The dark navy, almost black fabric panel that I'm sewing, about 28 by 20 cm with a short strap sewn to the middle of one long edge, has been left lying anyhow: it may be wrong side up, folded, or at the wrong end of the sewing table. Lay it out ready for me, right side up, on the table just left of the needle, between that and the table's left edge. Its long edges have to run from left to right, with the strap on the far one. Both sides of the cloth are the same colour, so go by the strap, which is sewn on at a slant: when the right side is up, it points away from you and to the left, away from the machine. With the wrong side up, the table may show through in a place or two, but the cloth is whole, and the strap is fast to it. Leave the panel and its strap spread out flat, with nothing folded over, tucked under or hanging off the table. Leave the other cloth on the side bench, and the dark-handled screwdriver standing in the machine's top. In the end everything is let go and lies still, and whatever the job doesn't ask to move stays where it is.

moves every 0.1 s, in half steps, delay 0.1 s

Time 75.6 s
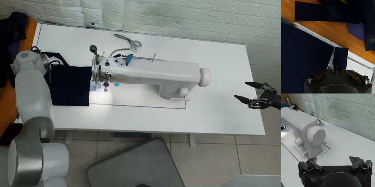C567 R629670324443558558572503569090e646647200 L416718367476585547463447576009e464627251

L519496460478500489492
L515496467482502490492
L507496484491500495492
L504496487492500498492
L507498484490500497492
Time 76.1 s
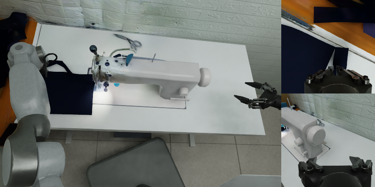C567 R629670324443558558572503569090e646647200 L420718359482593534460462583009e463625252

L507498485490500497492
L508498488493500496492
L508498488493500496492
L508498488494500498492
L506498487494500498492
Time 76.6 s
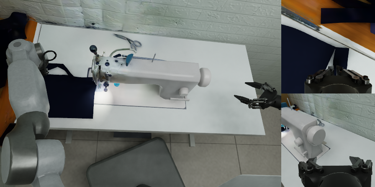C567 R629670324443558558572503569090e646647200 L422718355485595526458470586009e463624253

L505498491494502498492
L501498496
hold
hold
hold
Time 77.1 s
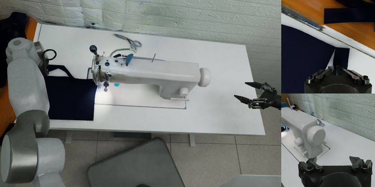C567 R629670324443558558572503569090e646647200 L422718354486596524458472587009e463623253

hold
L499496502502500501514
L499492504504500501510
L498494506506500502516
L498498506506500502510
L500500506504500501507
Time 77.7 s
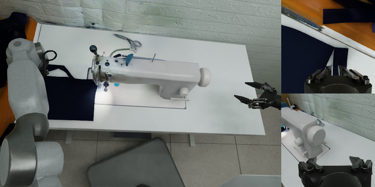C567 R629670324443558558572503569090e646647200 L422717355485595527459470586023e462624252

L501502504
L500502506
L500504506
L499500508502500501500
L499496508504500501500
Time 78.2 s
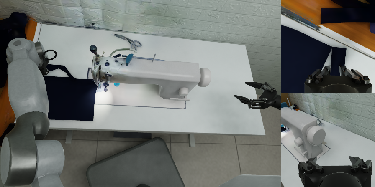C567 R629670324443558558572503569090e646647200 L421717356485595527459469586025e462625251

L501490511511500504500
L501482515516500507500
L501474521524500510500
L503468528530500512500
L505466531532500512500e484538440
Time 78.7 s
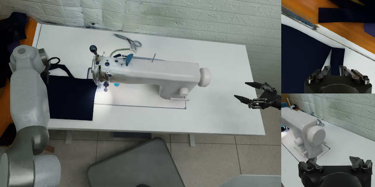C567 R629670324443558558572503569090e646647200 L421715358478589540461454580025e460632242

L506466533534502513500e488532446
L505474523520502509500
L506486508506502502500
L499482510
L497484510
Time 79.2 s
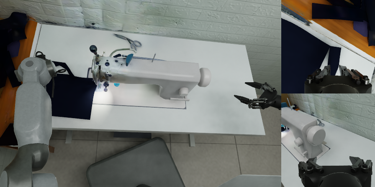C567 R629670324443558558572503569090e646647200 L422713361474582551464443574025e458638234

L498486508
L498486508
L498490508
L498494506
L499496502
